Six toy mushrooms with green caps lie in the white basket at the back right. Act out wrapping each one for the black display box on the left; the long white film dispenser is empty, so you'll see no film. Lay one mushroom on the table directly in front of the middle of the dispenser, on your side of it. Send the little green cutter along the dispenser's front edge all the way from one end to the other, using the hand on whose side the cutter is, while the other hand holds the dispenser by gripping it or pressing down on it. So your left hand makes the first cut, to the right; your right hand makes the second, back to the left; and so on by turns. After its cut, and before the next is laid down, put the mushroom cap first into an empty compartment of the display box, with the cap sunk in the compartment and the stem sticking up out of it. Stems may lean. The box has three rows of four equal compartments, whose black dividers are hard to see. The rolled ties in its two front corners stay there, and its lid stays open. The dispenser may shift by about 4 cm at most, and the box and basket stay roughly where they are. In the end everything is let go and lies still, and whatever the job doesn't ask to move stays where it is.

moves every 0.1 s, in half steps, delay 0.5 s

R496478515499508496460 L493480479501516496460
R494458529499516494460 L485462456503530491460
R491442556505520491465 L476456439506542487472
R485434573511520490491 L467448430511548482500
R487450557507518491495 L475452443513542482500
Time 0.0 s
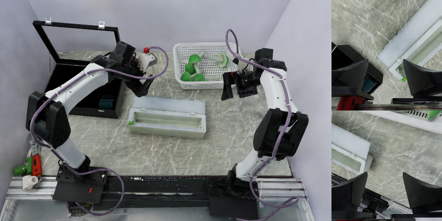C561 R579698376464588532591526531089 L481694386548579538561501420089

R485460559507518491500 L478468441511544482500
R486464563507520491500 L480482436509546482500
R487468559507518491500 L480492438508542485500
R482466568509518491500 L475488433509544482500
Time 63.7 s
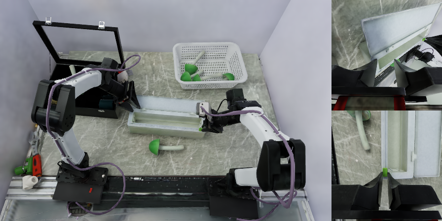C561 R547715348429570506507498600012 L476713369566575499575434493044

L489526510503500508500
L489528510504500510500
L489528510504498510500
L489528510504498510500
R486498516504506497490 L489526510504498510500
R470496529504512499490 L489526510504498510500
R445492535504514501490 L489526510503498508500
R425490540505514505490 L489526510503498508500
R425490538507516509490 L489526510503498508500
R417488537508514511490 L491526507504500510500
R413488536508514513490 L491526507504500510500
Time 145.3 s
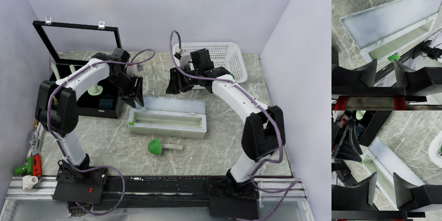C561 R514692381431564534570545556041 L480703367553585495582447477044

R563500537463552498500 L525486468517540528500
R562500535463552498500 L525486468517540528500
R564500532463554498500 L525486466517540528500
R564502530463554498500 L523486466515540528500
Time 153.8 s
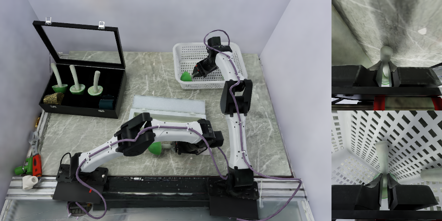C561 R545730430473590533551543425009 L516732333472594520494519402012

R500460490 L477418498500500510490
R501438492504500499500 L483400509504496501490
R501418496506500499500 L486390516511494494490
R500398500510500500500 L487380534521490480490
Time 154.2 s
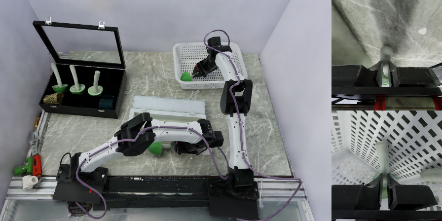C561 R545730430473590533551543425008 L516732333472594520494519402012

R501380504514500502500 L488368551529486467490
R500380498514500502500 L474368569536480462490
R498384488512500500500 L462382581540474459490
R495380483512502500500 L459406587542472459490
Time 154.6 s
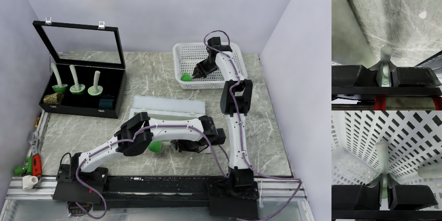C561 R545730427473592530551540424008 L515725333469593519494518402012

R493374479512502500500 L463424589542472459490
R485372470512502502500 L469434588544472457490
R478374463512500502500 L472436590545472454490
R473386448511500502500 L470440590545472454490
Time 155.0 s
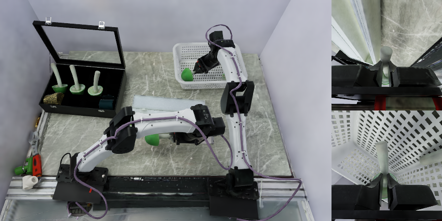C561 R545720428473591533551542425008 L513708337480594527501527404011

R470400440506500501500 L468442592547472452490
R469426432 L468444594549472452490
R468442436506502501500 L471446596549472450490
R468464424 L469444596551472449490
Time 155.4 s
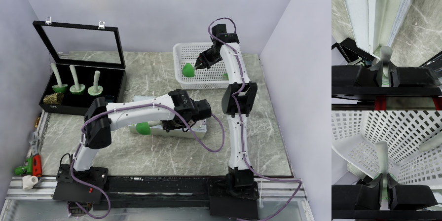C561 R545707425473590536550544426008 L504697347490592539516540410011

R464466429509504503500 L467442596551474449490
R463468433513504504500 L462440593549474452490
R463472435513504504500 L461436589549476454490
R473478460513504504500 L479444572540480461490
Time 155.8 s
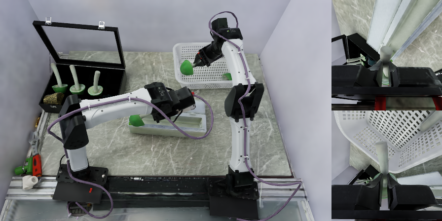C561 R541695416473589536551545426008 L496692357500585553534550420011

R473484458511504502500 L474446569541482463490
R470490454511506502500 L470446569540480461490
R477496457508504501500 L471454559537482468490
R468490450509504503500 L463442563539480463490
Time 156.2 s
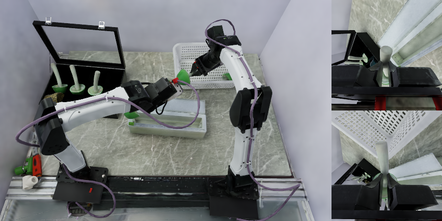C561 R536694401473591532551542425008 L487688367508574566552554434011

R466488451511504504500 L464436564542480461490
R473494460509506503500 L469444558537482466490
R468496450507504503500 L463442559541482463490
R464496451509506503500 L463438561542482459490
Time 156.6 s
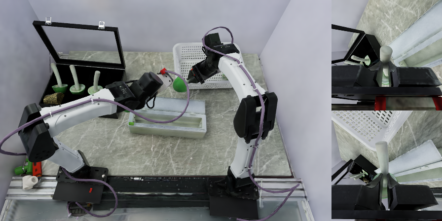C561 R532694391474591533550542424008 L481685374511565576564554445011

R474500462507504503500 L470446551537484464490
R468500452507504503500 L464440552540484461490
R468498450507506503500 L464436554546484456490
R477502459506506501500 L471446545539488463490
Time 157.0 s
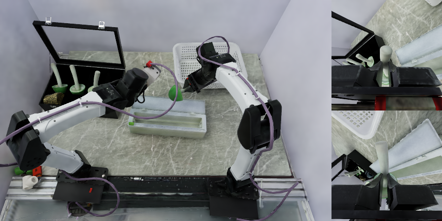C561 R528695381473591533550542424008 L474682380511554583574552457011

R473500448504504501500 L461442549542484461490
R473500448507506503500 L461436551548484456490
R481504458504506501500 L468446541542488461490
R478506449505506503500 L458452541544484461490
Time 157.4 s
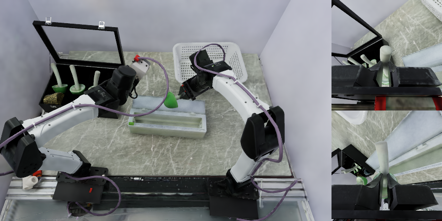C561 R523696373473591533550542424008 L467679386509543590583547469011

R479506447507506503500 L458450541548484458490
R487510456504506501500 L465452534542488461490
R481508446504506501500 L457458535544486461490
R480508449505508503500 L457458537548486458490
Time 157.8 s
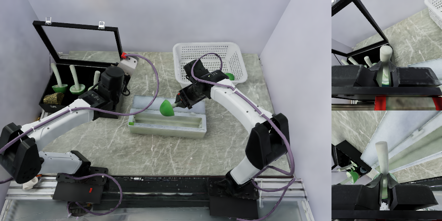C561 R519697363474591532550541424008 L459679391506531595590540481011

R489514457504508501500 L466464530543488463490
R485514446504506501500 L468482527539488467490
R483514446505508503500 L476490526542492469490
R489514459504508501500 L481486521536494472490
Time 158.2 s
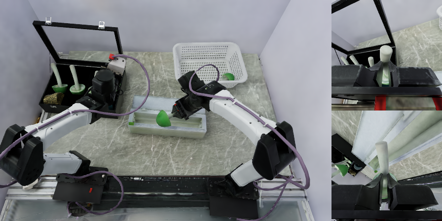C561 R516698354473591532550542424008 L452680395500521598594532493011

R485516456505506503500 L484506515529494479490
R486516460505508503500 L493510509526498484490
R490520463505506503500 L495510507522498486490
R485524458505502503500 L493532505515498490490
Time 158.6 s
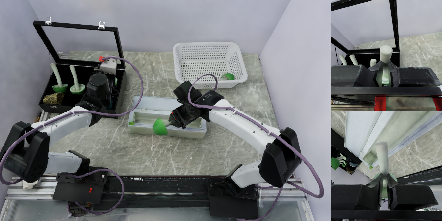C561 R513700344473591532550542424008 L446682398495510599597522503011

R484526464507504505500 L495530505517498489490
R486524476507504505500 L495516505518498487490
R482532478507502507500 L494520503517498489490
R485534492507502507500 L494508503519498489490
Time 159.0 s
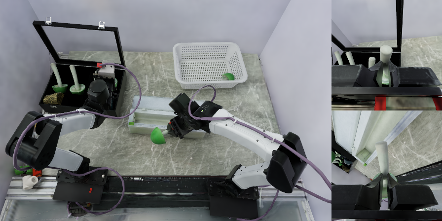C561 R511703336473591532550542424008 L444690400493506600598519506011

R487532496509502507500 L494510501515498490490
R489530496507500505500 L494508499513498490490
R494526501507502503500 L491504497511498492490
R498528502504502501500 L491502497511498492490
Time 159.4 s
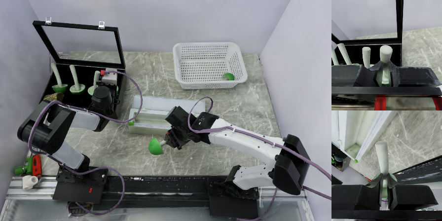C561 R509707328472591531551542425008 L444701400493509599598520505011

R502526502 L491502497509498493490
R502526500502502498500 L491502497509498493490
R502526500 L491500497509498493490
R502526500501500496500 L491502497507498493490
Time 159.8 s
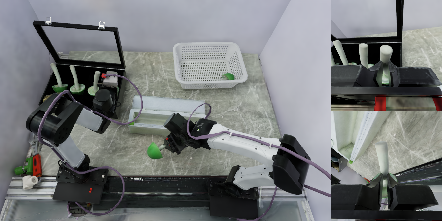C561 R509712326471590532551543425008 L444704400493507599598519506011

R504530499 L491502497507498493490
R506528499 L491500497507498493490
R504524499 L491498497507498493490
R502520502 L491494497507498493490
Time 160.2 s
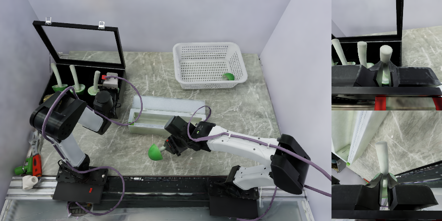C561 R509715325471590532550543425008 L444706400493507599598519506011

R500516502 L491494497507498493490
R502516502 L491494497507498493490
R502516502 L491494497507498493490
R502518502 L493494497507498493490
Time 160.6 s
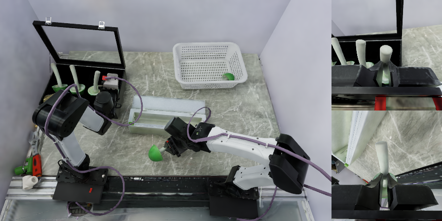C561 R509717325471590532551543425008 L444708400493507599598519506011

R502516502 L496494499505498495490
R502510502 L496494499
L498494500
L498496500
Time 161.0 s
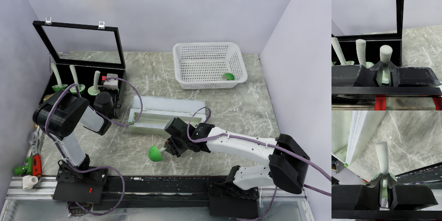C561 R509717325471590532551543425008 L444708400493507600598518506011

L500496500
L500496500
L500496500
L500496502
